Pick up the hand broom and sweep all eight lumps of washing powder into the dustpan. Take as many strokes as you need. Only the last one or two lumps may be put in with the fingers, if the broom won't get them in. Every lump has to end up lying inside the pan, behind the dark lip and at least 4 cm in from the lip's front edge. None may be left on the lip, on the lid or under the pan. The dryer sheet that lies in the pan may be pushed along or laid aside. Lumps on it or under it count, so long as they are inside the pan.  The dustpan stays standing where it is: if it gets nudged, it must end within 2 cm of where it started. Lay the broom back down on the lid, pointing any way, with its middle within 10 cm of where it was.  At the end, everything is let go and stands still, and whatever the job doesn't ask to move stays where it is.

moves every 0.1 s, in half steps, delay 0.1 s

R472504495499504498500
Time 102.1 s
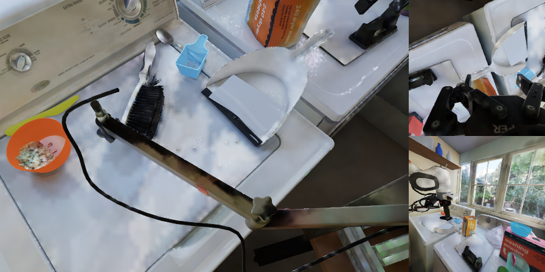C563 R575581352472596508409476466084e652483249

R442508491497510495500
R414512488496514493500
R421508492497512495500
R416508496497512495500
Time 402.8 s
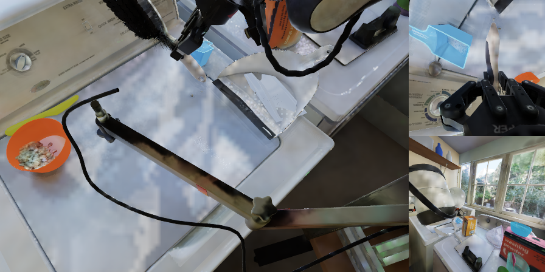C563 R484610356441580492488481403023e634532351

hold
hold
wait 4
Re489472489
Re477448475
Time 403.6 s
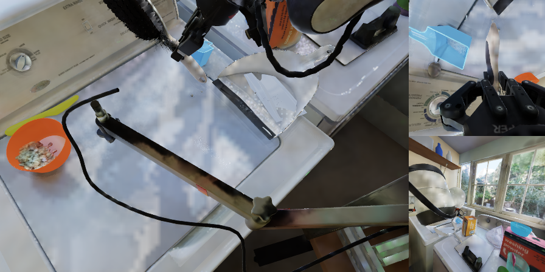C563 R484610356441580491488481403023e634531351

R501502504e465424464
R502504508507502496490e452406451
R502500508509502495490e445396440
R502494506509502495490e443396433
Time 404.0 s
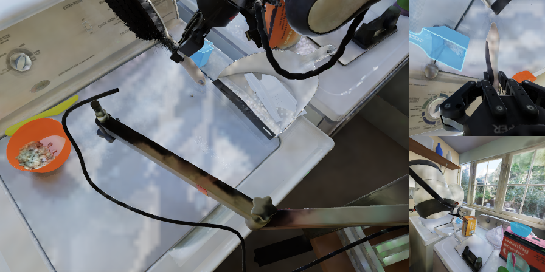C563 R484610356439578489489478403023e631525348

R503494505507502496490e446404430
R507500504505502497490e448418431
R509508502e451432434
R508514498e452444438
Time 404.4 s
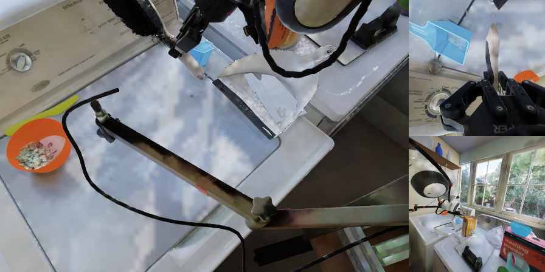C563 R483608357440580493487482402023e623511337

R504518493e451454441
R501516489e448462439
R499512488e447464435
R497508488e444466432
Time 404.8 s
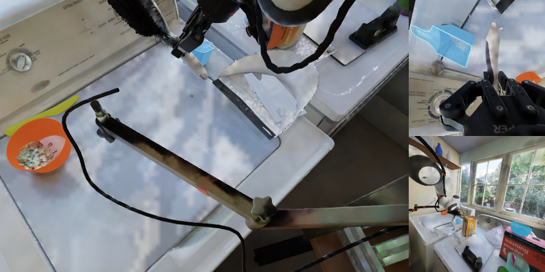C563 R485609358441580494486482402023e616503327

R495504491e443468426
R494500493e442472422
R492496492
R489496490494496502490
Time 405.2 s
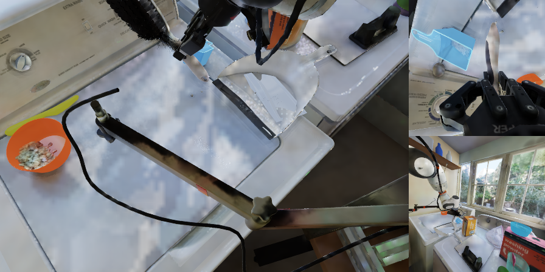C563 R485610357441581495486484402023e608498317

R494500493494496502490
R499510498494498502490
R502512501
R498510499
